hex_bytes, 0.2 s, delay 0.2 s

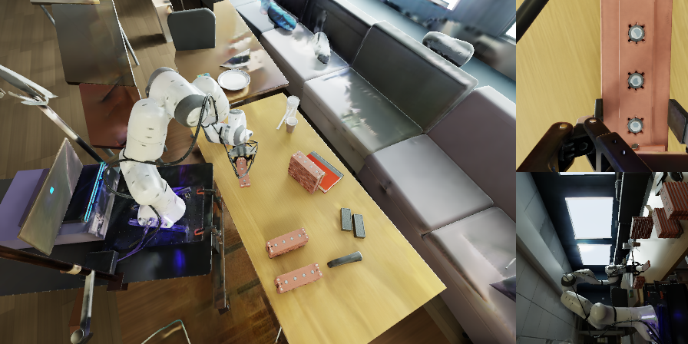R -89 1096 745, 3 97 -23, -99 -1 -17, 61. Camera 1173, 1 84 54, 100 -1 0

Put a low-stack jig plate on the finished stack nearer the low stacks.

9127047E57BA7FA912C74
